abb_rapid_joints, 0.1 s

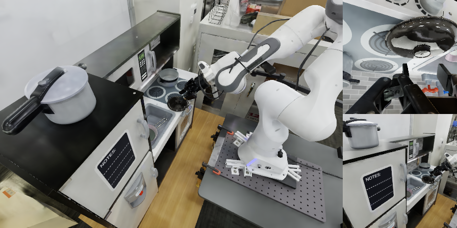R joints 57 -42 -100 -167 -20 190 -57, 443 -100 63, 65 31 -69, -42 91 1, 46. Camera 181 531 691, 30 -59 -75, -89 -46 0
MoveAbsJ [57.4,-42.0,-99.5,-167.2,-19.7,190.0,-57.0], vmax, fine, tool0;
g_MoveTo 46.0;

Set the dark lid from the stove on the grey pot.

MoveAbsJ [63.5,-41.1,-103.9,-166.6,-18.2,193.4,-57.9], vmax, fine, tool0;
g_MoveTo 45.7;
